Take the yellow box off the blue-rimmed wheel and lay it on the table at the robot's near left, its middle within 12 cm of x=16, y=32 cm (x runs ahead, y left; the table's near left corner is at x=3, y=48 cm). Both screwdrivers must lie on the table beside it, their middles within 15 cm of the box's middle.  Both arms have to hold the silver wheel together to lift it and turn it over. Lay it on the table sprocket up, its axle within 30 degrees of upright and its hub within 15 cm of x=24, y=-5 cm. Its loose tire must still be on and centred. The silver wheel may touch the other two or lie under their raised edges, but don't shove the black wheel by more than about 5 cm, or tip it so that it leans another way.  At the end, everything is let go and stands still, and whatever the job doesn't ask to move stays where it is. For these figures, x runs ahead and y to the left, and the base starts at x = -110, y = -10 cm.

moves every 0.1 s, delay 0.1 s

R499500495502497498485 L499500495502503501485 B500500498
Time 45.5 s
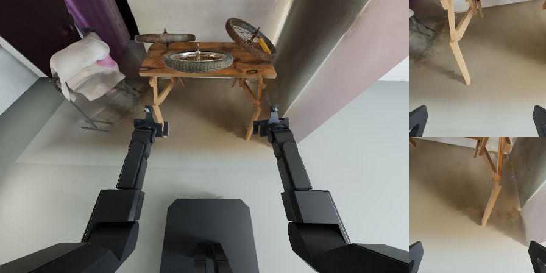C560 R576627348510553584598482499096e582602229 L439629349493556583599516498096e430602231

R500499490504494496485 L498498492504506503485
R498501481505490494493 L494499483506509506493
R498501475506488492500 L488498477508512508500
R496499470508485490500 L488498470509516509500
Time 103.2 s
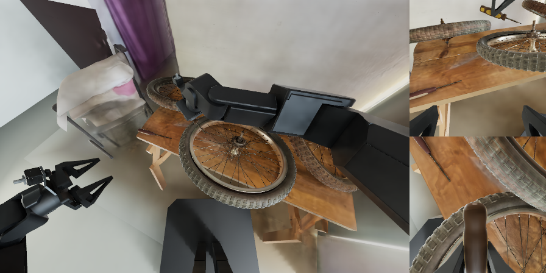C560 R484602326474592530577501564019e571560300 L423600275565529571574499433079e413589173

B502492519
B502492519
B501492519
B501492520
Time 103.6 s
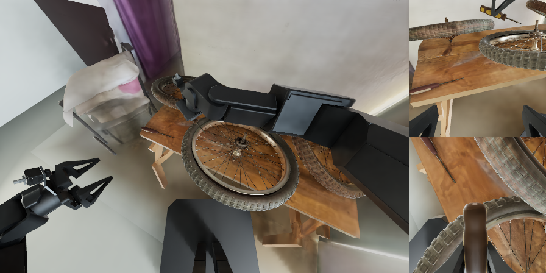C560 R484602326474592530577501564019e571560300 L423600275565529571574499433079e413589173

B501492520
B502492520
B502492520
B502492520
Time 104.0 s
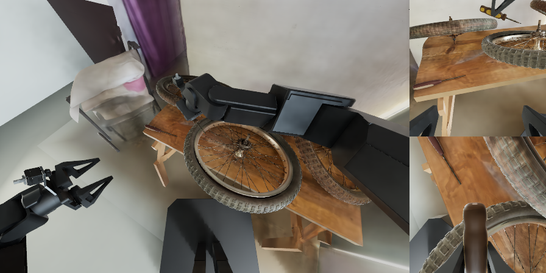C560 R484602326474592530577501564019e571560300 L423600275565529571574499433079e413589173

B501492520
B501492520
B501492520
B501492519
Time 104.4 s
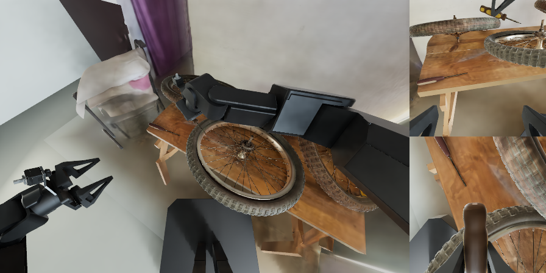C560 R484602326474592530577501564019e571560300 L423600275565529571574499433079e413589173

B502492519
B502492519
B502492520
B501492520
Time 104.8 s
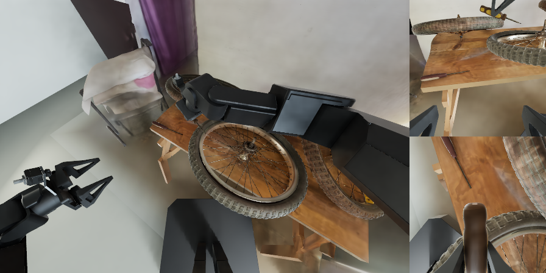C560 R484602326474592530577501564019e571560300 L423600275565529571574499433079e413589173

B501492520
B501492520
B501492520
B501492519
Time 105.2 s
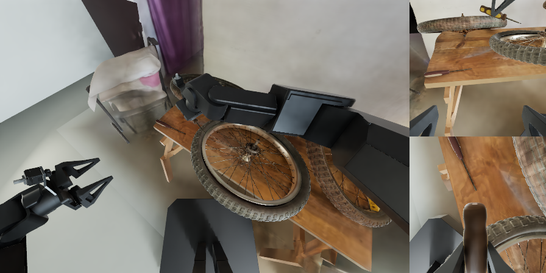C560 R484602326474592530577501564019e571560300 L423600275565529571574499433079e413589173

B501492519
B501492519
B501492520
B502492520
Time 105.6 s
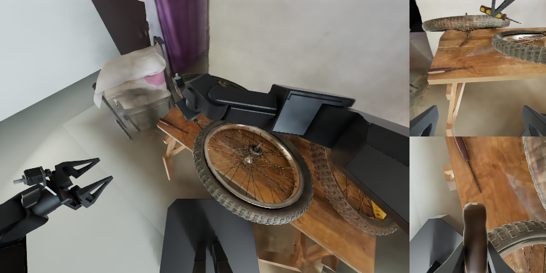C560 R484602326474592530576501564019e571560301 L423600275564529571574499433079e413589173

B502492520
B502492520
B501494514
B500496508
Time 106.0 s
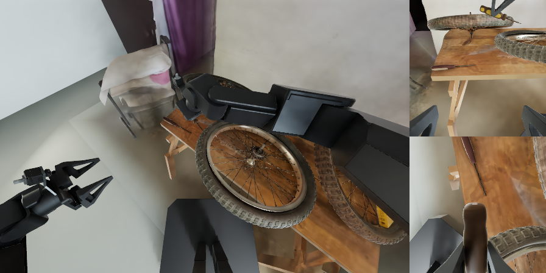C561 R485597330473592529575501566019e573556305 L425595277563529572575499434079e417584175

hold
hold
hold
hold
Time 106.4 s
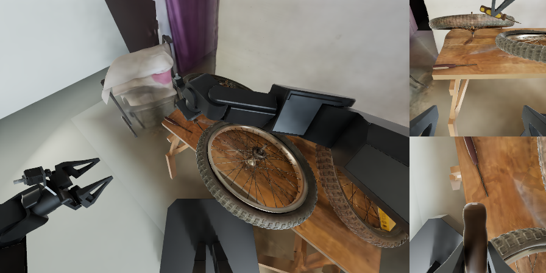C561 R486597330474592530576501565019e572556305 L426595278564529571575499434079e417584176

R495507503498499498490
R490514506497498497490
R481523511495497496490
R473528511493495495490e465493507
R469535512492496495490e458495506
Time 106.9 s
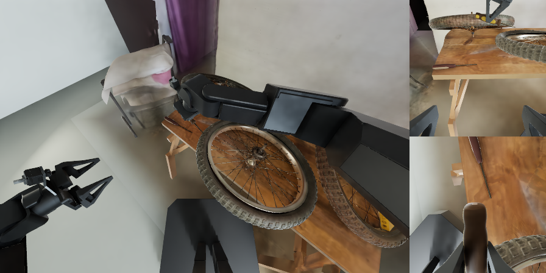C561 R479605332475595520572504569019e566555306 L426595278564529571575499434079e416584176

R470537516494496494490
R478546511492497494490
R486552506492498493490
R504555503491499491490
